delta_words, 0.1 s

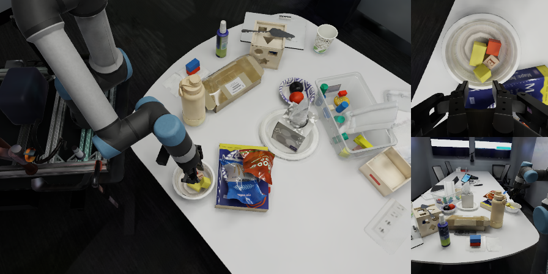R -26 980 368, 25 97 -7, 29 0 96, 36. Camera 1116, 0 89 46, 100 0 0

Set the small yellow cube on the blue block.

R right 1 down 2 away 3 tipnear 2 ccw 2 tipleft 2 open 1
